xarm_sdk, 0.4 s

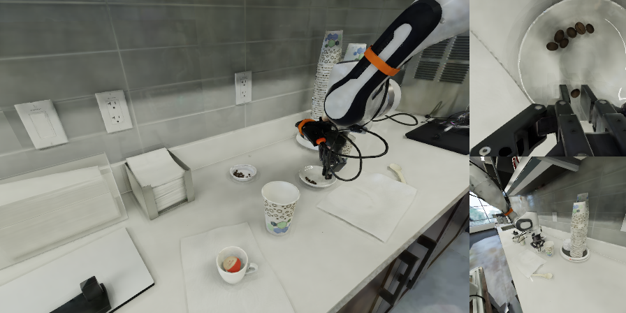R 516 -88 25, 0 0 -100, 83 -57 0, 19. Camera 231 544 447, 67 -56 -48, -66 -75 -3
arm.set_servo_cartesian([516.0, -88.0, 25.2, 180.0, 0.1, 55.6])
arm.set_gripper_position(179)

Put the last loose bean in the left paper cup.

arm.set_servo_cartesian([520.0, -87.9, 18.0, 180.0, 0.3, 55.7])
arm.set_gripper_position(172)
